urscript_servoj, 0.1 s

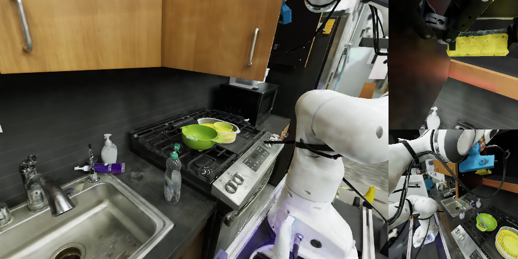R joints 36 -77 -42 -140 -33 123 -24, 403 -146 795, 72 26 -64, 45 -88 15, 59. Camera 0 515 727, 56 -72 -41, -76 -64 9
servoj([0.6232, -1.3363, -0.7265, -2.4481, -0.5826, 2.1479, -0.4110])
rq_move(85)

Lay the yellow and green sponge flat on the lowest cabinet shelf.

servoj([0.5153, -1.3014, -0.6043, -2.5620, -0.6193, 2.2413, -0.2178])
rq_move(194)
